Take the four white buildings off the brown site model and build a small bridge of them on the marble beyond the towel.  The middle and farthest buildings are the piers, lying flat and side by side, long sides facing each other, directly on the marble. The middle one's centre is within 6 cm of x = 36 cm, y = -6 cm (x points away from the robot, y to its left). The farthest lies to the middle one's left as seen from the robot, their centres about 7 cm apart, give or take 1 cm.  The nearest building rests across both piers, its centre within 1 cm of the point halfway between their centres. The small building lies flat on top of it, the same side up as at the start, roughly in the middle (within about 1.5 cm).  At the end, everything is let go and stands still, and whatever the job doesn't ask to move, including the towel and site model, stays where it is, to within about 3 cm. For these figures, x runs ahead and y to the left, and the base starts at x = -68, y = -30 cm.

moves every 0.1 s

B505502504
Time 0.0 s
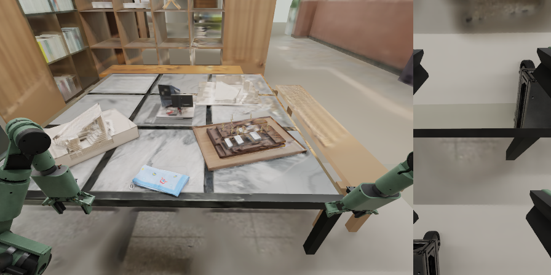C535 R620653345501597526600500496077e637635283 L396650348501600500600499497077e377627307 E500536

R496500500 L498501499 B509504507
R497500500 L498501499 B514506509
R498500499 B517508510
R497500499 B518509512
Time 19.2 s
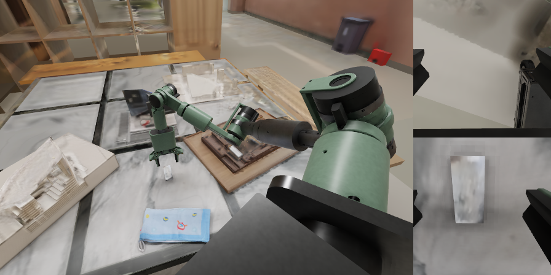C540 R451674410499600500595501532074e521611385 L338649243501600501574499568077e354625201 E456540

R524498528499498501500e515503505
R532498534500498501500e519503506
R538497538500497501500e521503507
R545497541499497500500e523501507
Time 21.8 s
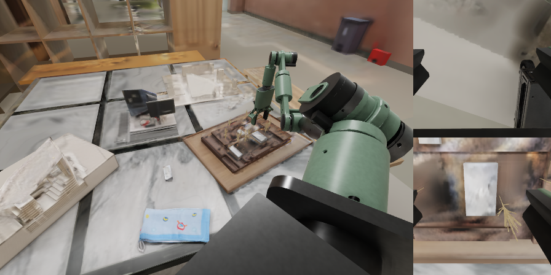C540 R566657466500600501584500555074e572606396 L338649243501600501574499568077e354625201 E456540

R510564495e504526478
R512572490e506529474
R507537492e504515486
R502507497
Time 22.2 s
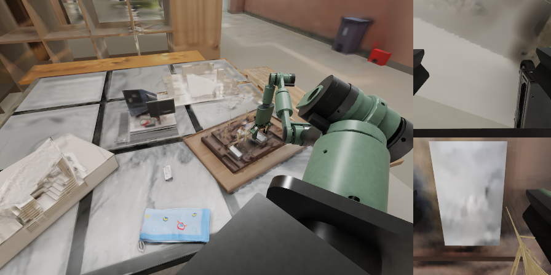C540 R570678463501600499584500555074e573613389 L338649243501600501574499568077e354625201 E456540

hold
hold
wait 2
R500500500500501500460
R500500500500500500460
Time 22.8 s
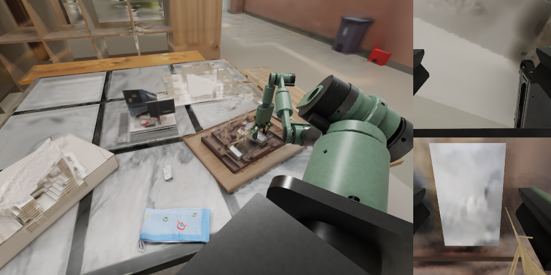C540 R570678463500600499584500555056e573613389 L338649243501600501574499568077e354625201 E456540

R500500500500500500460
R500500500500500500460
R501500500500500500460
R500500500500500500460
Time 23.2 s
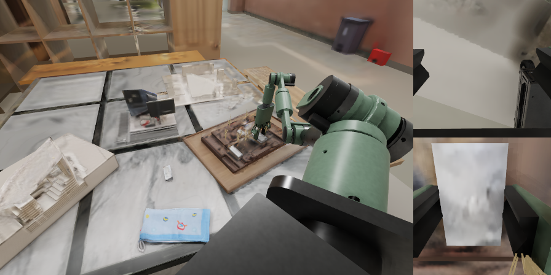C540 R570678463500600499584500555044e573612390 L338649243501600501574499568077e354625201 E456540

R499483502500500500460e500495504
R500444503e500482516
R501418502e500473522
R500433500e500477518
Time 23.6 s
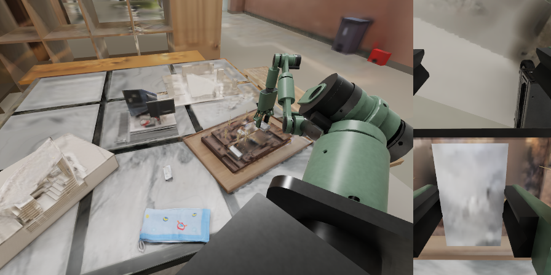C540 R570654464500600500584500555044e573606395 L338649243501600501574499568077e354625201 E456540

R500471498e500490507
R500495501
R500500500
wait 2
R496501500e498501499
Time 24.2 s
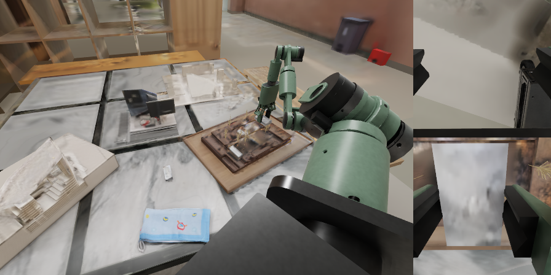C540 R570650464500600500584500555044e573604397 L338649243501600501574499568077e354625201 E456540

R486506498e493504499
R473512495498502501490e486507497
R459518491497503501490e479508497
R446520488497503501490e473510495
